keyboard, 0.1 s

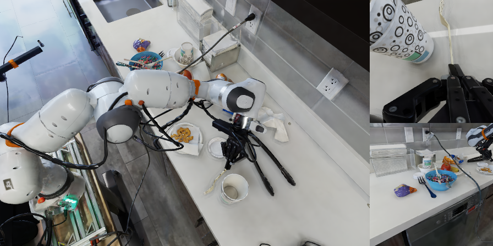R 172 837 293, -26 68 -69, -56 48 68, 3. Camera 880, 0 86 51, 100 0 0

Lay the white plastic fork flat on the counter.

> x3
